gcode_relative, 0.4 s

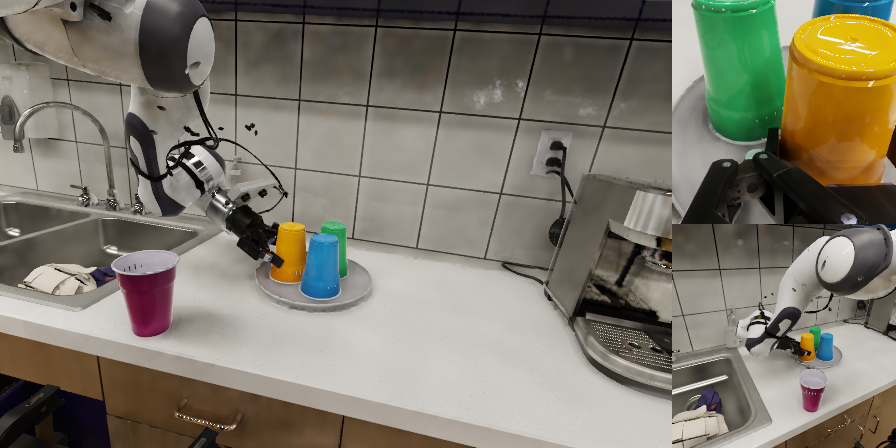R 646 -55 175, -18 -89 -42, -98 18 2, 76. Camera -15 -265 476, 94 16 -29, 20 -98 9

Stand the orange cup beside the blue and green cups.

G91 G1 X0.4 Y0.0 Z0.4 A-0.2 B-0.2 C-0.1 S75.9
